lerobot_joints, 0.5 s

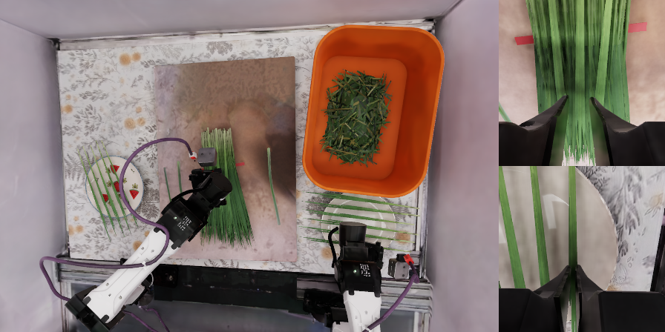R joints 5 84 45 -56 24 96, 202 -326 29, -5 -43 -90, -100 0 6, 7. L joints -37 112 89 -54 -14 -43, 330 81 75, 32 6 -94, 15 -99 -1, 21. Camera 477 -119 872, -10 14 -99, 9 -98 -15
{"right_j1.pos": 4.9, "right_j2.pos": 84.0, "right_j3.pos": 44.8, "right_j4.pos": -56.4, "right_j5.pos": 24.4, "right_j6.pos": 95.7, "right_grip.pos": 8, "left_j1.pos": -37.2, "left_j2.pos": 111.7, "left_j3.pos": 88.8, "left_j4.pos": -53.5, "left_j5.pos": -14.1, "left_j6.pos": -43.3, "left_grip.pos": 24}

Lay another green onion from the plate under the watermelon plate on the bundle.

{"right_j1.pos": 16.5, "right_j2.pos": 75.6, "right_j3.pos": 57.6, "right_j4.pos": -72.7, "right_j5.pos": 24.4, "right_j6.pos": 99.7, "right_grip.pos": 7, "left_j1.pos": -30.8, "left_j2.pos": 100.1, "left_j3.pos": 87.3, "left_j4.pos": -59.4, "left_j5.pos": -13.4, "left_j6.pos": -39.9, "left_grip.pos": 25}
